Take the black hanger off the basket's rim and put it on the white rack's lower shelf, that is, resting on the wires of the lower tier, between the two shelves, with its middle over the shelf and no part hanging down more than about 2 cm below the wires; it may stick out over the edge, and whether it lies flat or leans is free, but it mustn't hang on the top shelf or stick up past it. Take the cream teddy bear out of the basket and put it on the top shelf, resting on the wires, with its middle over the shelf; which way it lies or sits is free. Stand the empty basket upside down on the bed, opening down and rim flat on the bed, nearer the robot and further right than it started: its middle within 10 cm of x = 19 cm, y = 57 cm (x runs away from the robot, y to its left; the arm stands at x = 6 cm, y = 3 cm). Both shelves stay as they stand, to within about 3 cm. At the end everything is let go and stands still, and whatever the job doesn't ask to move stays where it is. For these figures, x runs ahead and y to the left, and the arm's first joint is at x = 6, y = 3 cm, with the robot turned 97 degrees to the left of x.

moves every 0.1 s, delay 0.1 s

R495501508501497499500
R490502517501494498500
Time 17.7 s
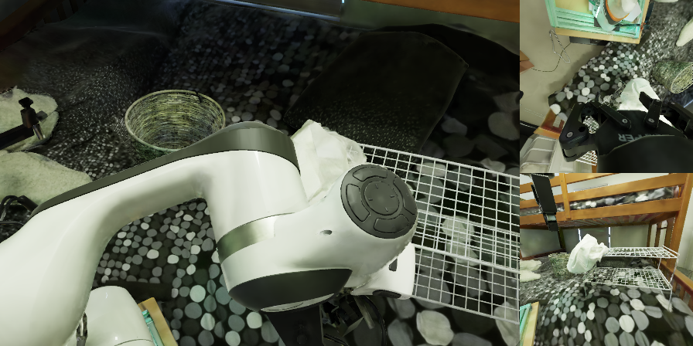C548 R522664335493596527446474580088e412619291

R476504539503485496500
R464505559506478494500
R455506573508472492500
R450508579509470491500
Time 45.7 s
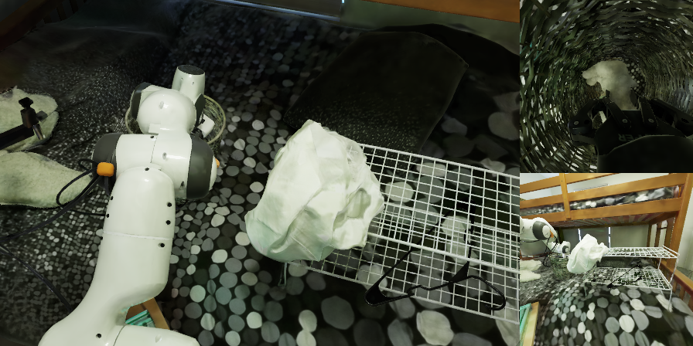C548 R438770497477597489460501592050e457657394

R499497504
R501488505
R507463507
R514439509
R518416506501500498490
R520400501501500497490
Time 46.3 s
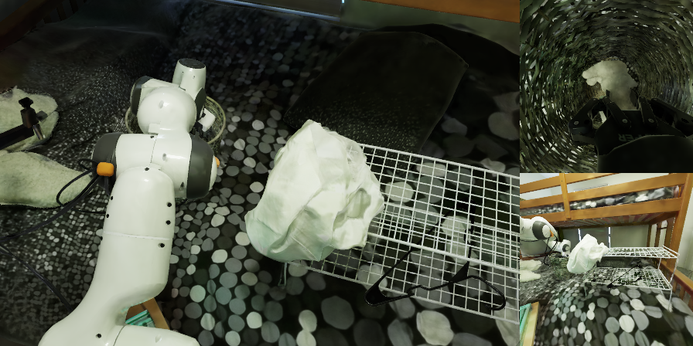C548 R439763501476597491461499592049e457655393

R516393494503500493490
R512392487505500490490
R509395481506500486490
R507399475506500483490
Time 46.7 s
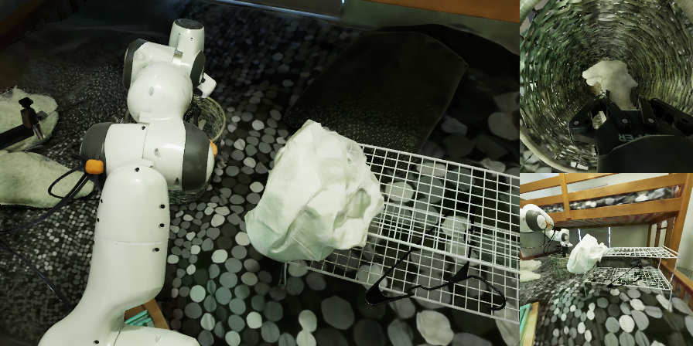C548 R442734505480598499462494592049e456644388

R510404468506498482490
R514408464505497483490
R525415455503494484490
R534421448501492485490
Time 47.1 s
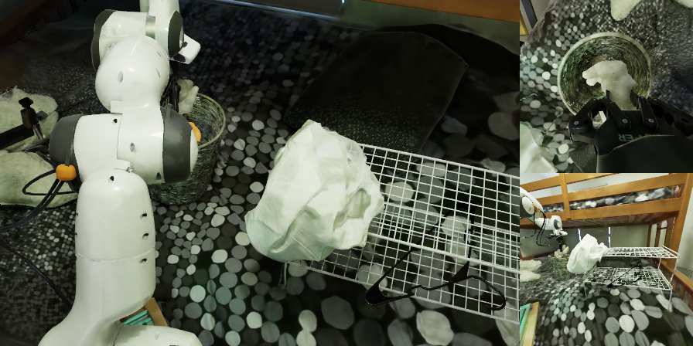C548 R442706502494600507459491591049e452630377

R545430439497487487490
R552436431495482488490
R557440426493479489490
R559442423492477490490
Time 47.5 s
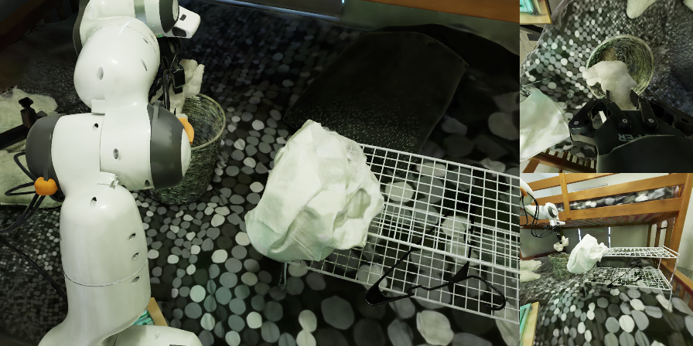C548 R452686490504600507450496586049e452619364

R559443422491476490490
R558443422491476490490
R557444422491476490490
R556444423492476490490
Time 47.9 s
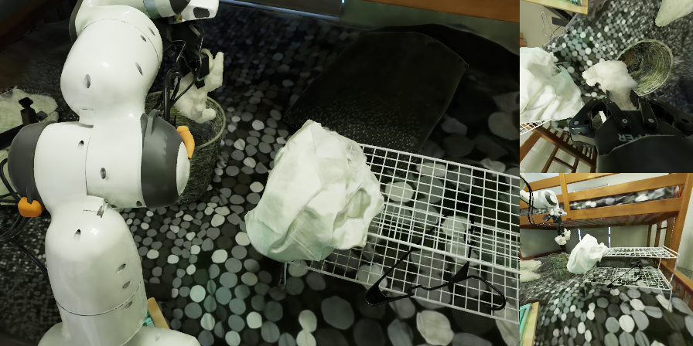C548 R467669472510599502433505574049e454611351

R557447424492475490490
R558449426491475491490
R560455428491475492490
R562459431491475493490
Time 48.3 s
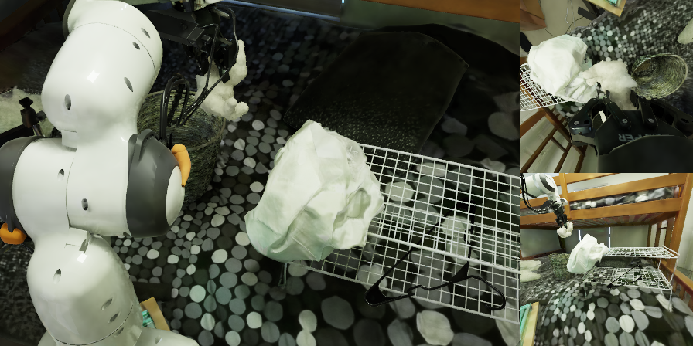C548 R483653454517599499419514557049e454607338

R566466435490475495490
R568471438490475496490
R571477442490475497490
R573482446489474498490
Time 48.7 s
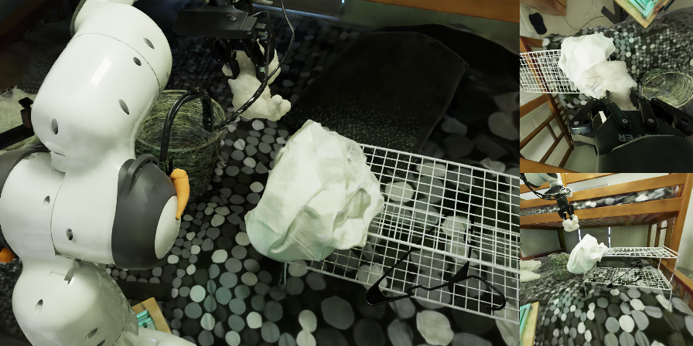C548 R502643438521598497409520536049e455605329

R575488449489474499490
R577492452488474500490
R581497457488473502490
R584500461488473503490
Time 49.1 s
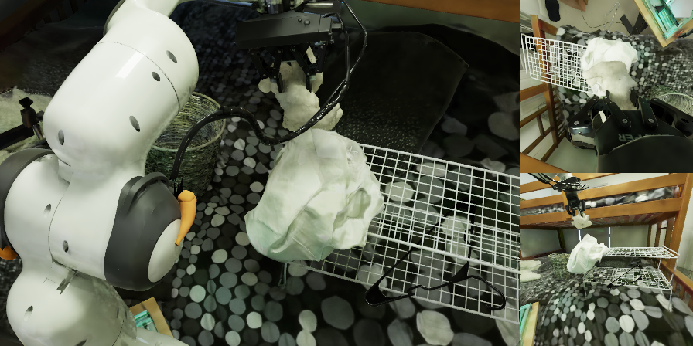C548 R523642425520598494403521512049e458605327

R588504468487473504490
R590508473487473505490
R591510477488473506490
R591510479488474507490
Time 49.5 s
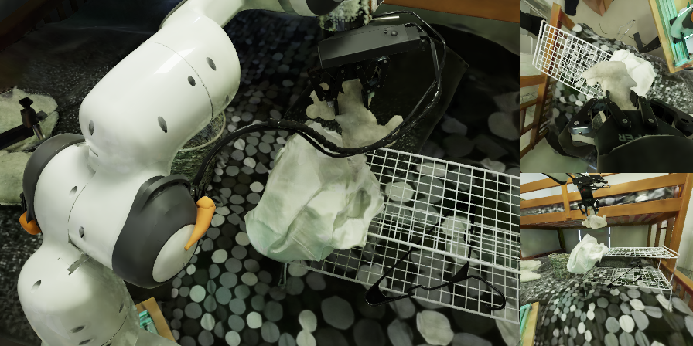C548 R549645414518598489403516485049e464607333

R591511480488474507490
R590512480488475507490
R584521482489478507490
R579529483491482506490
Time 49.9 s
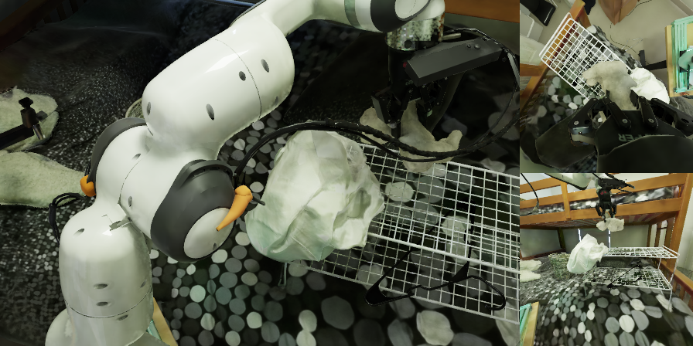C548 R575651407515597483408508461049e475613345

R570543486493487504490
R564552487495491503490
R555554491497494501490
R549553492499495500490
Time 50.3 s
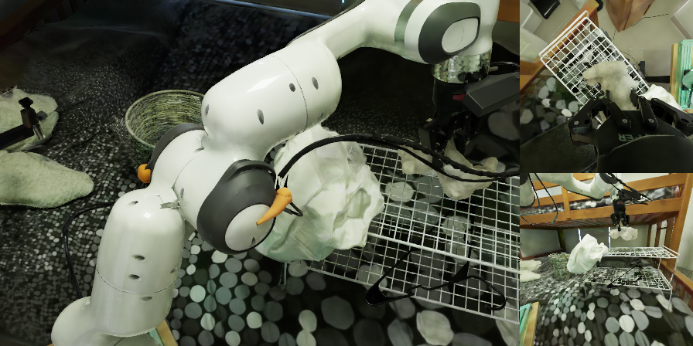C548 R592665403512597478412500452049e487622353

R534539494500496500490
R521525495501496500490
R510510496501496500490
R504505498502497500490
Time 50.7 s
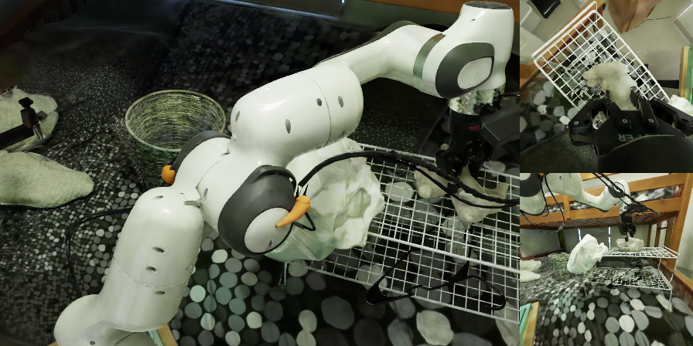C548 R604681402513596476413499450049e494629356

R503505498501497500490
R503505498501497500490
R503505497501497500539
R503505497501497500539
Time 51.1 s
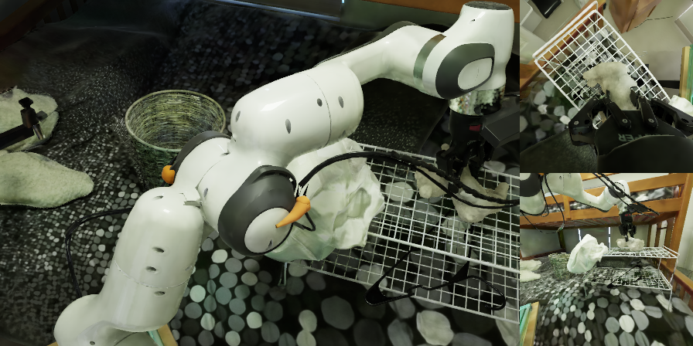C548 R604681402513596477413500450049e494629356

R503505497501497500539
R501504497501497501531
R500501496501498501521
R499497497501498501512
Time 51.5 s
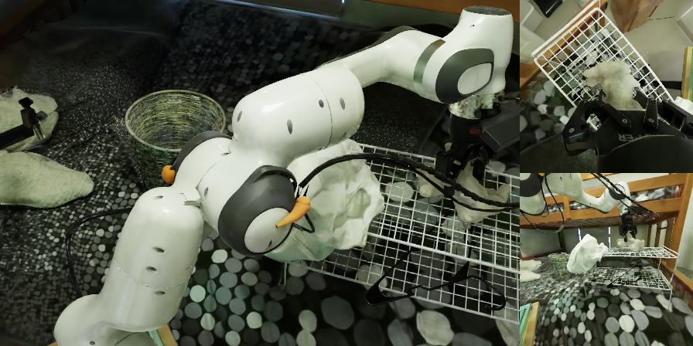C548 R605683402513596477414500449081e494629356

R498495498
R498494498
R498495499
R498497499
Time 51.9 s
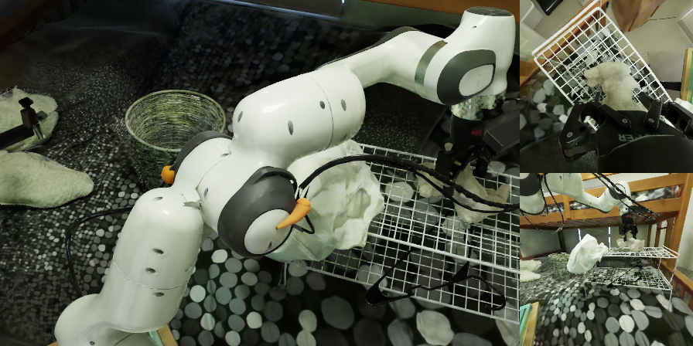C548 R605683401513597478415500448089e494628356

hold
hold
R500502499
hold
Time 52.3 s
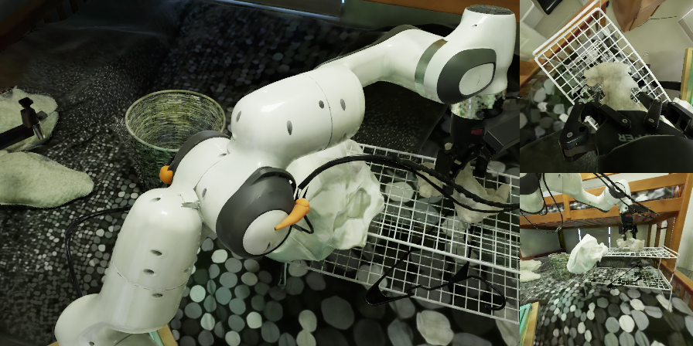C548 R605682401513597479415500448089e494628355

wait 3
R500490502
R498481504
R493458509
R487439513500501501500
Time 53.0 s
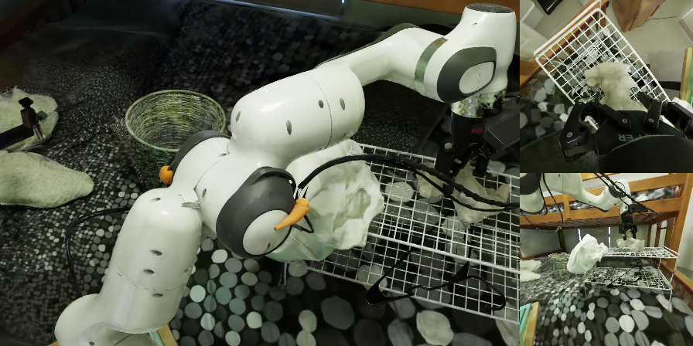C548 R604680402513597479415500448089e493627355

R470435510504502503500
R457442507508504505500
R439458498513506509500
R422468490517508512500
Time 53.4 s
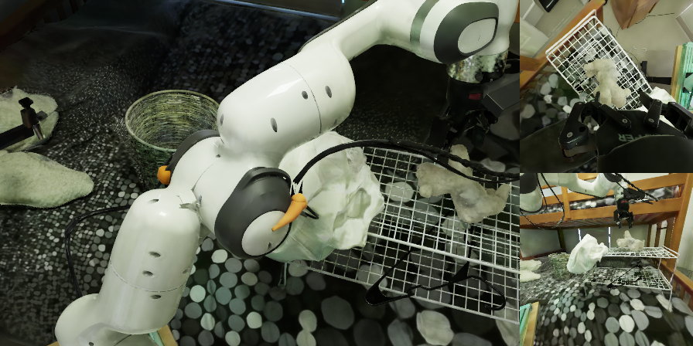C548 R596662404511598483414501448089e491625353

R407476487519510513500
R396481485521511513500
R392487492522512510500
R391493497523513508500
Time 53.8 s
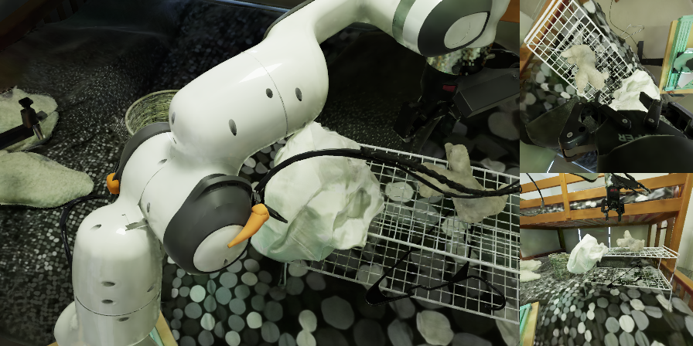C548 R578653402501600498411500454089e480614342

R390501503523515506500
R391508507524517505500
R393512512524518503500
R396511514524519502500
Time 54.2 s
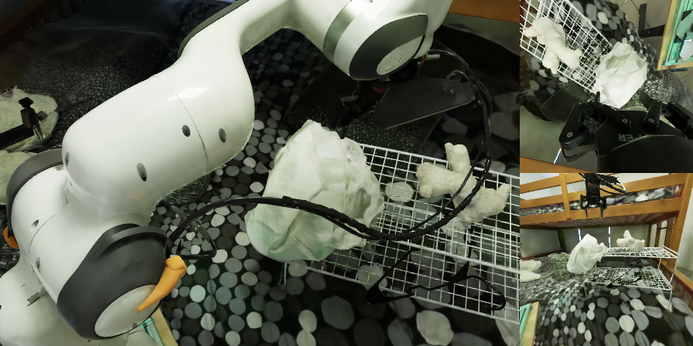C548 R545646405497597524406505466089e455605317

R400510516524519501500
R405509517524519501500
R414511520523518501500
R422514524522517502500
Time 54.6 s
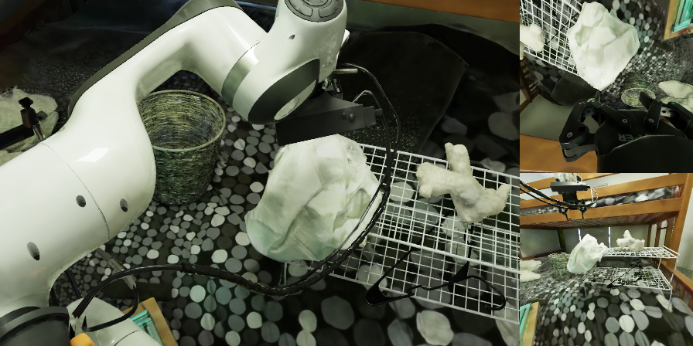C548 R516647414502589546402511483089e436609296

R434519529520514504500
R442522534519512505500
R453527541517509506500
R460530547515507508500
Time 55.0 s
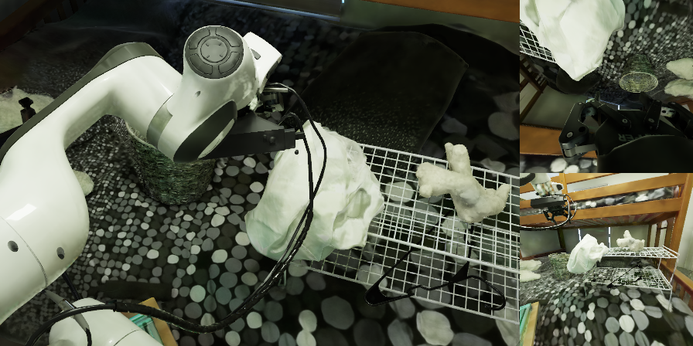C548 R494653424507578562401512497089e425616285

R468535555513504509493
R475538561511502510493
R483545570508499511491
R490551578506496512500
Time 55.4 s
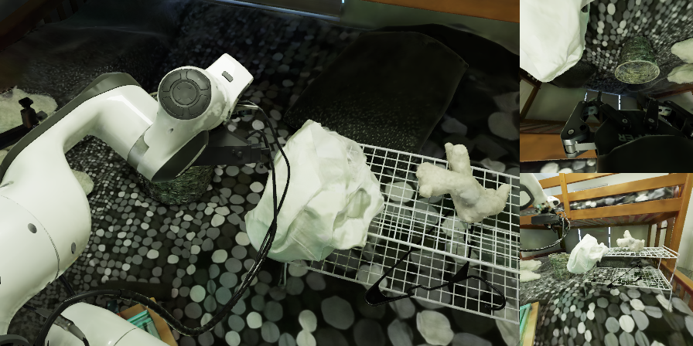C548 R483663438505569572400506501081e431614286

R496556584505493511493
R501558589505492511500
R504558594505492510493
R505558597505492508500
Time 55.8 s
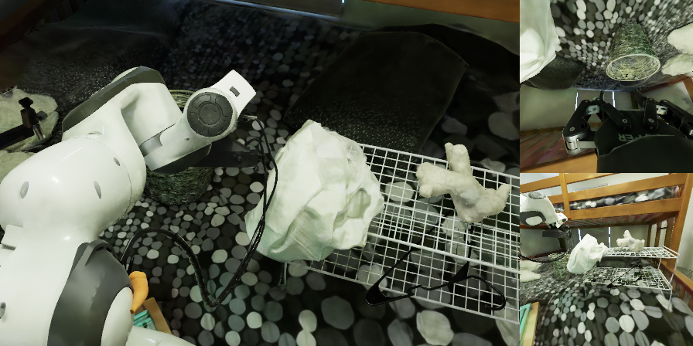C548 R478680456491564576400492494073e448606305

R506557599505493507494
R504556600505492506500
R503555600506492507493
R503555599507492507500
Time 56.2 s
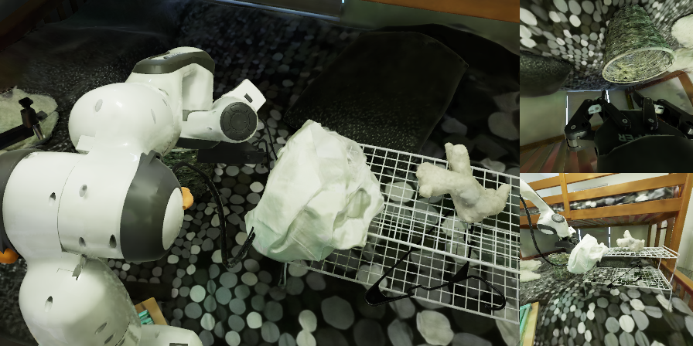C548 R476697478479560577402483487066e455607334

R504549589507493506495
R506544580506493505500
R507532563505495503500
R507520549505496502500
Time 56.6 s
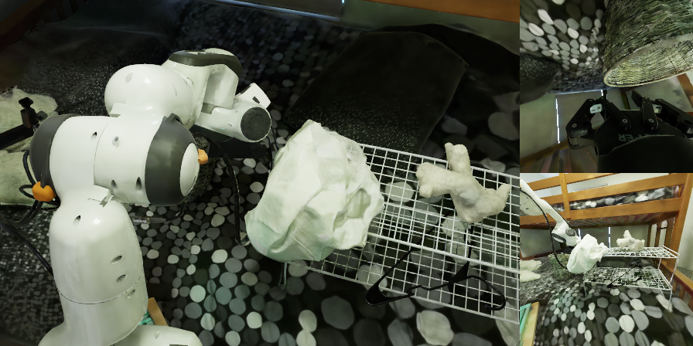C548 R475712498469555578405476479061e457615358

R506509534505498501500
R504501524504498501500
R503497517503498501500
R503496513503498500500
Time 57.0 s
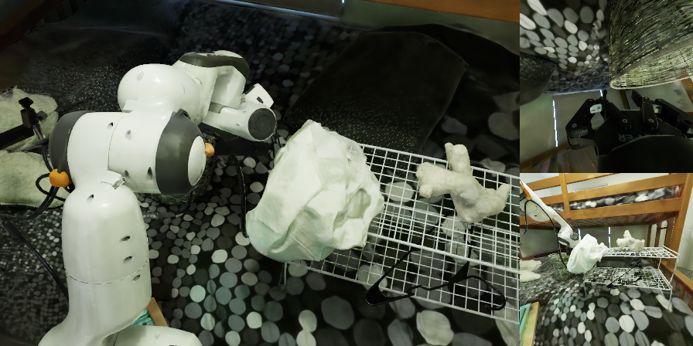C548 R476717505468554578406475478061e457621367

R503498511
R503499510
R503501509
R502502507
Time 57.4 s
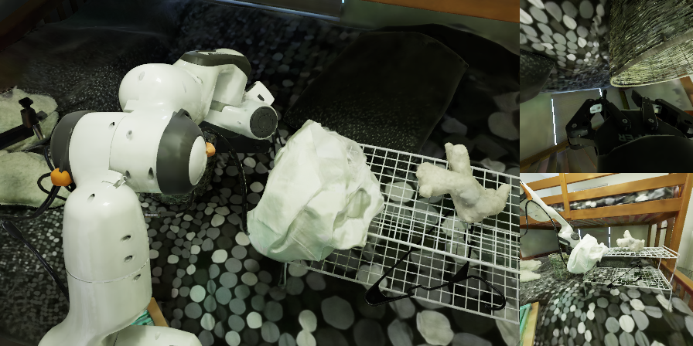C548 R476715507467552578406475476061e458621367

R502502504
R500501502
hold
R499498499
